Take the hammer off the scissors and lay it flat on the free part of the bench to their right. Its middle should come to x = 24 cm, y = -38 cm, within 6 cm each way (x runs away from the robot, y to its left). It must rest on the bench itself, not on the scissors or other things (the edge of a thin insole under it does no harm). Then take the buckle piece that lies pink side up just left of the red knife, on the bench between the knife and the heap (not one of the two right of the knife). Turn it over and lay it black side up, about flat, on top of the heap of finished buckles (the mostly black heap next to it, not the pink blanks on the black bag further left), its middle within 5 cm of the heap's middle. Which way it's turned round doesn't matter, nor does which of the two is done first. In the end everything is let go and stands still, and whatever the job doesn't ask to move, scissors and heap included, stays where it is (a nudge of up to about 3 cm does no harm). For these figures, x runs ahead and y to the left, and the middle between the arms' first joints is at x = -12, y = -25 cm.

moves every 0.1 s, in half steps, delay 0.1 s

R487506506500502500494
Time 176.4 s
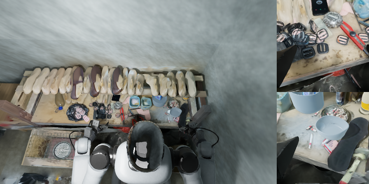C560 R587788344480556580597498525099e582746195 L425793349525558578595499470098e417748201

R474510515498506500494
R442520531496512501490
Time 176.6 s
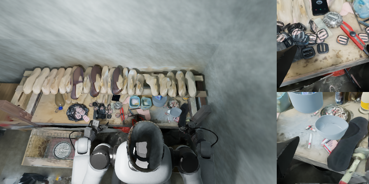C560 R585789345483557580597498522094e581748196 L425793349525558578595499470098e417748201

R420526545496514501493e504540531
R395528554498516504491e505556545
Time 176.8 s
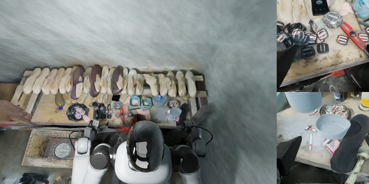C560 R580793350489559580599497515089e581752199 L425793349525558578595499470098e417748201

R387534555496516503494
R380534556495516505491
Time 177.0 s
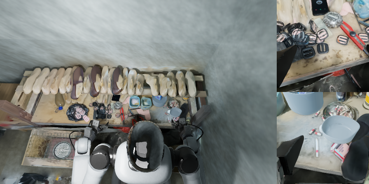C560 R571796355496560580600498507084e586758206 L425793349525558578595499470098e417748201

R381540552494514503493
R381546548492514501491
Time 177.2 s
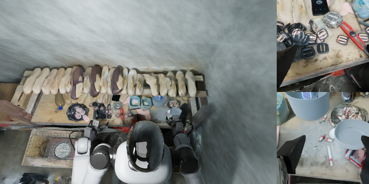C560 R561799361501561579600499500078e592764218 L425793349525558578595499470098e417748201

R378544545492512501494e505588656
R376536527490502501493e499566643
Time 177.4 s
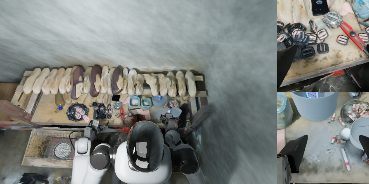C560 R550804365505564577600499494073e595772232 L425793349525558578595499470098e417748201

R376530511486494500495
R378522495484486500493
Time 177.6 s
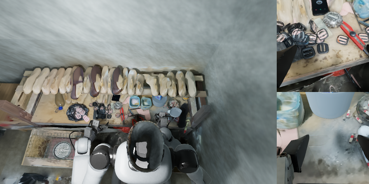C560 R538807366505568573600499494070e594778245 L425793349525558578595499470098e417748201

R377518485484480500495e497522621
R381516481484480498493e489516620
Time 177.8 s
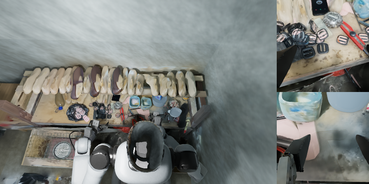C560 R525809364500573569600500501066e592781257 L425793349525558578595499470098e417748201

R381516481484480498500
R385516482486480498500
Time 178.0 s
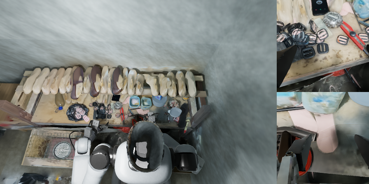C560 R513811362496577564600500508062e589782267 L425793349525558578595499470098e417748201

R396516481486482498500e453510587
R427512487490488499500e467502571
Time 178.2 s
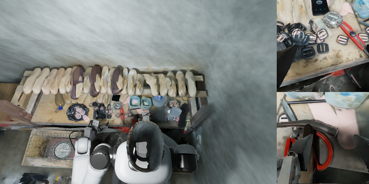C560 R502813360492580559599500514061e585784275 L425793349525558578595499470098e417748201

R452506496494492499500
R478506497
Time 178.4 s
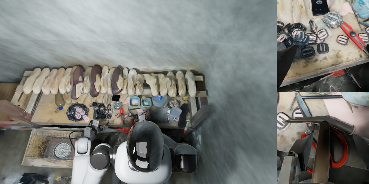C560 R497813359490581557599500517061e582784280 L425793349525558578595499470098e417748201

R492502499
hold
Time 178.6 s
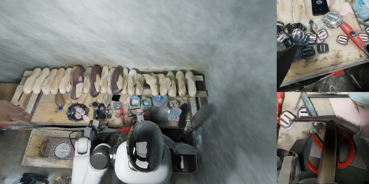C560 R496813359489582557598500518061e581785280 L425793349525558578595499470098e417748201

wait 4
R500512500500502498495
R500520500500504498495
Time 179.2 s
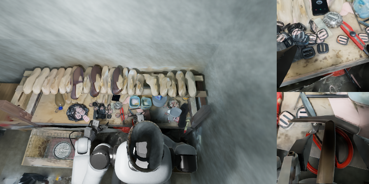C560 R497814360491581557599500517060e581785280 L425793349525558578595499470098e417748201

R494538499500504500493e517490528
R492548499500504500495e522486537
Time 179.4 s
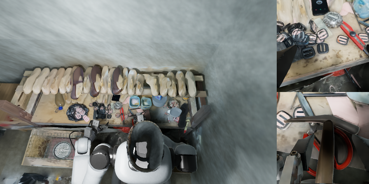C560 R496817359491582557599501514056e582784282 L425793349525558578595499470098e417748201

R500548504500502496494
R498544502
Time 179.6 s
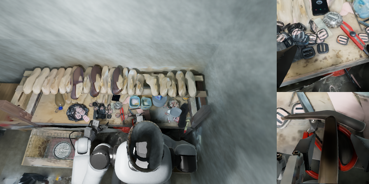C560 R496822360493582557599500513052e583783284 L425793349525558578595499470098e417748201

R500532502e517488526
R502522500e518486532
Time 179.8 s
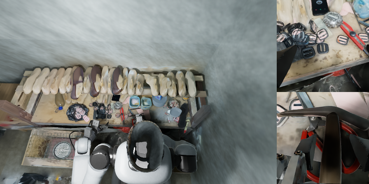C560 R495826360493582557599500513050e584782285 L425793349525558578595499470098e417748201

R501508504500498498460
R500504502500500500460
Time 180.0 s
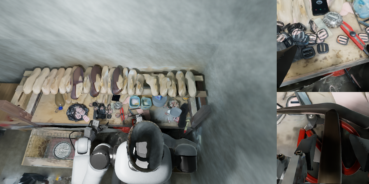C560 R496827360493582557599499513039e585781287 L425793349525558578595499470098e417748201

R500500502502500500461
R500500500500500500474
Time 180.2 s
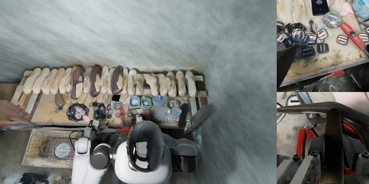C560 R496827360493582557599499513027e585781288 L425793349525558578595499470098e417748201

R500500500500500500474
R500500500500500500474
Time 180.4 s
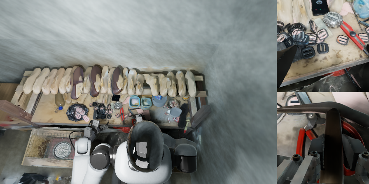C560 R496827360493582557599499513027e585781288 L425793349525558578595499470098e417748201

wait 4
R500490500
R500482500
R510464503
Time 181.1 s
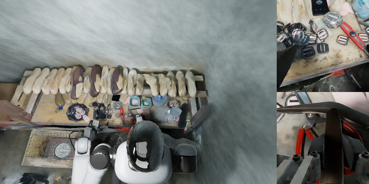C560 R496827359494582556599498513027e586781288 L425793349525558578595499470098e417748201

R519450508502502498490e514486530
R550456516505506495490e500508466
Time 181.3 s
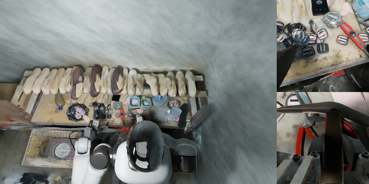C560 R498823360495583556599497513027e586781287 L425793349525558578595499470098e417748201

R574468519503508492490e487524410
R597486512499512490490
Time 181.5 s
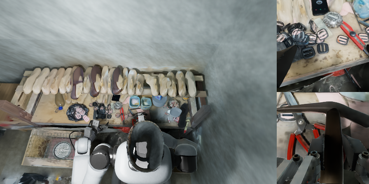C560 R506820362499582558599493512027e586782282 L425793349525558578595499470098e417748201

R605488517501514490490
R604496519503512488490
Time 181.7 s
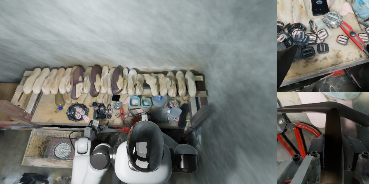C560 R513819362503582557599491508027e587783276 L425793349525558578595499470098e417748201

R595504518501510490490
R567524510501506494490
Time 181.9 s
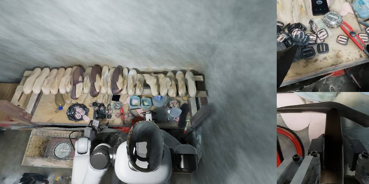C560 R526820365510581558599486504027e593780274 L425793349525558578595499470098e417748201

R547536508e556468517
R524542499e547470526
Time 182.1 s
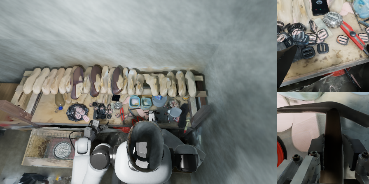C560 R531824365511581558599486502027e599778275 L425793349525558578595499470098e417748201

R516536502
R502522502
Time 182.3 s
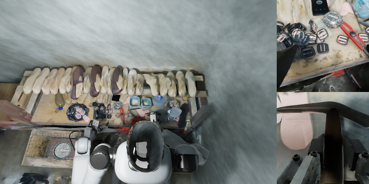C560 R532828365511581558599485502027e602775276 L425793349525558578595499470098e417748201

R504512502e511488526
R500502502500502498530e514486534
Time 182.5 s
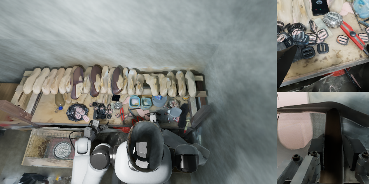C560 R532829365511581558599485502027e603774278 L425793349525558578595499470098e417748201

R500498502500500498530
R498498502500500500525
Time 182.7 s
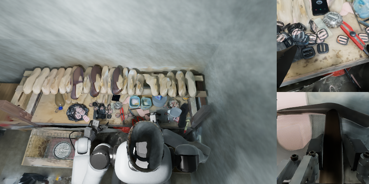C560 R533829366512581558599484502048e604773280 L425793349525558578595499470098e417748201

R498498500500500500508
hold
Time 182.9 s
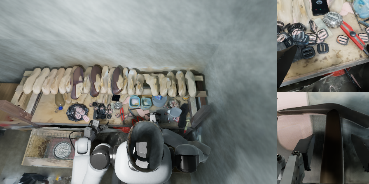C560 R533829365512581558599484502055e604773280 L425793349525558578595499470098e417748201

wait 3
R498486500
R498474500
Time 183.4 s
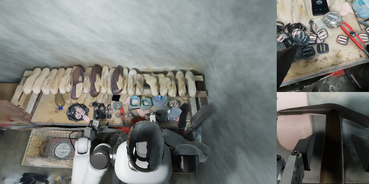C560 R533829365513581558599484502055e604773280 L425793349525558578595499470098e417748201

R483456504500494502500
R471446507500488502500e510482548
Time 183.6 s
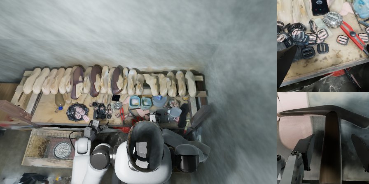C560 R532825365512581557599483504055e604773282 L425793349525558578595499470098e417748201

R444454509500474502500e514472566
R428472511498460500500
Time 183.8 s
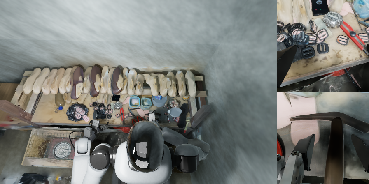C560 R526820366506581558598485511055e605771288 L425793349525558578595499470098e417748201

R417488506494454501505
R414492510496452501505
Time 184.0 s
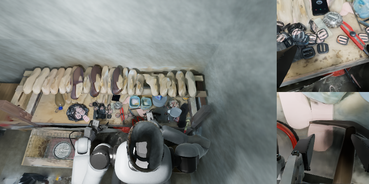C560 R517818366496583556595486529057e605768294 L425793349525558578595499470098e417748201

R412496509496452501500e517418621
R420498512496452498500e512398634
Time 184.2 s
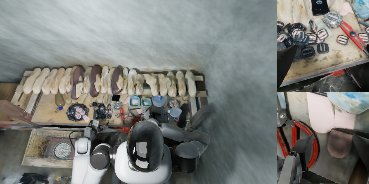C560 R506818366484584552588489545060e606761305 L425793349525558578595499470098e417748201

R422498515496450498500
R420498512496450498500
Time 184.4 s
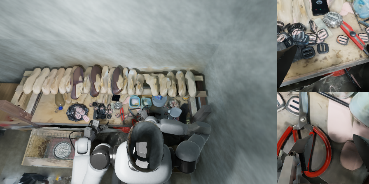C560 R500817367477584549581489557060e606754314 L425793349525558578595499470098e417748201

R420498512496452498500e467390609
R419498516496452498500e453390601
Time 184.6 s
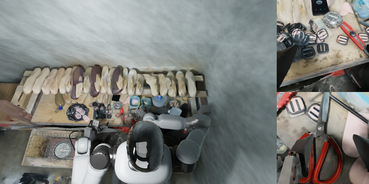C560 R490817367468585541569491572060e604744325 L425793349525558578595499470098e417748201

R423500519496452498500
R423500519496454500500
